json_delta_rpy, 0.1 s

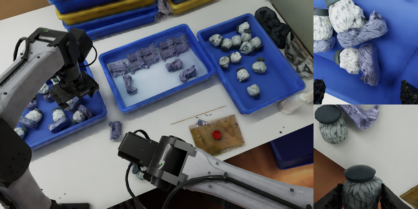R 132 -16 101, 0 2 -100, 86 -52 -1, 41. L 343 250 95, -17 16 -97, 64 -73 -23, 79. Camera 103 2 702, 35 -1 -94, -2 -100 0

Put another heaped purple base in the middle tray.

{"right": {"position": {"x": 8.9, "y": -11.8, "z": 0.8}, "rotation": {"roll": 0.1, "pitch": 0.1, "yaw": 0.4}, "grip": 0.36}, "left": {"position": {"x": -5.1, "y": -7.6, "z": 2.8}, "rotation": {"roll": -0.6, "pitch": -0.3, "yaw": -2.4}, "grip": 0.72}}
